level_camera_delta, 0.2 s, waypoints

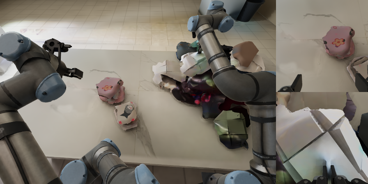R 443 635 869, 4 100 2, 15 -2 99, 9. L -318 478 468, 1 87 49, 100 2 -7, 88. Camera 905, -1 79 62, 100 1 0

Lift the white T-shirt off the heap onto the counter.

R500499501500500500491
